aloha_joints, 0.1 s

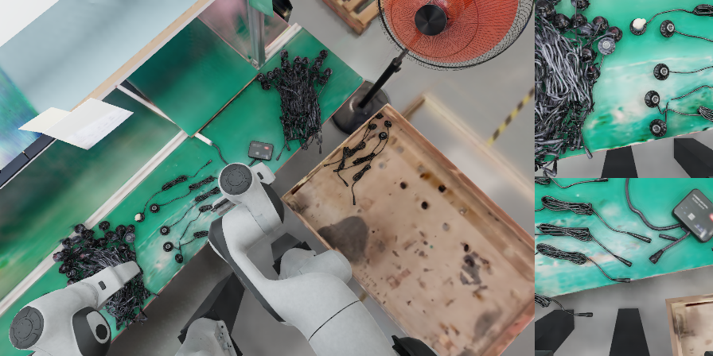R joints 0 -38 -1 -159 0 121 46, 328 -233 436, -1 1 -100, -3 -100 -1, 78. L joints -1 -39 1 -158 -1 121 45, 336 225 453, 3 -3 -100, 0 -100 3, 78. Camera 226 -239 1246, 13 -10 -99, -59 -81 0
[-0.017, -0.675, 0.020, -2.752, -0.017, 2.107, 0.783, 1.00, 0.003, -0.661, -0.016, -2.777, 0.007, 2.106, 0.795, 1.00]

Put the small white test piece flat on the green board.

[-0.009, -0.679, 0.030, -2.755, -0.009, 2.104, 0.796, 1.00, 0.024, -0.627, -0.010, -2.767, 0.012, 2.128, 0.776, 0.69]
